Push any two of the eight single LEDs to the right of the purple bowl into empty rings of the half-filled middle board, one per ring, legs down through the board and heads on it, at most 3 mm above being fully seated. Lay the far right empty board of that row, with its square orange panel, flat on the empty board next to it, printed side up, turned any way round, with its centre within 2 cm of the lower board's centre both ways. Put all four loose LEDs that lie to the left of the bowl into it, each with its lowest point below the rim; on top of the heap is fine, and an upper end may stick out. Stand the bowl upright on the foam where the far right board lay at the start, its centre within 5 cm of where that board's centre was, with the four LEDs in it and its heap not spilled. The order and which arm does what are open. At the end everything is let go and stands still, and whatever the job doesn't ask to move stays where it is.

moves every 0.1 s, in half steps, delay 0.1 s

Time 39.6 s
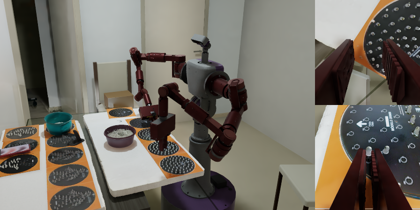C520 R497706700529561426407500463004e456615834 L507679575500600501555500583024e576647536

hold
R500500500500500500514
R500500500500500500509
R503494495
R506488489
R508484487
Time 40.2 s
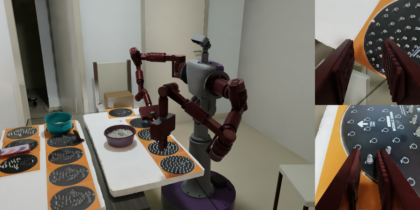C520 R497706699529561426407501463013e455615833 L507679575500600501555500583024e576647536

R508484487
R503492491500500500487
R499500496500500500487
R500504498
R500506500
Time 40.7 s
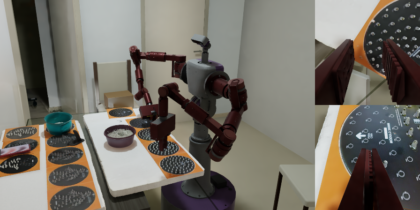C520 R498704697529561426407500463000e454612829 L507679575500600501555500583024e576647536

R500506500
R500506500
R500504498
hold
hold
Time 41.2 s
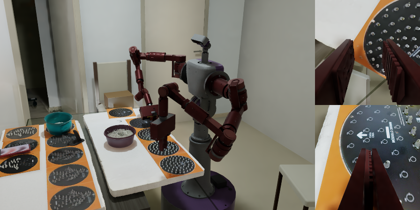C520 R498705697529561426407501463000e454612829 L507679575500600501555500583024e576647536

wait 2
R497490505
R493482509498500502500
R468466515492504515540
R442452520486508529540
R413452523479510544540
